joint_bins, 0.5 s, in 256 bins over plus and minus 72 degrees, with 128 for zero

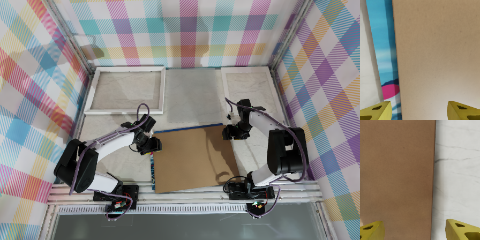R joints 6 89 50 -49 -15 -1, 248 -241 42, 2 26 -97, 11 -96 -25, 47. L joints -32 82 42 -41 13 -40, 193 140 37, 2 -27 -96, 12 -95 27, 45. Camera -160 -3 951, 50 1 -87, -1 -100 -2

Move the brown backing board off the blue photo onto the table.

128 128 128 128 128 128 128 128 128 128 128 128 128 123
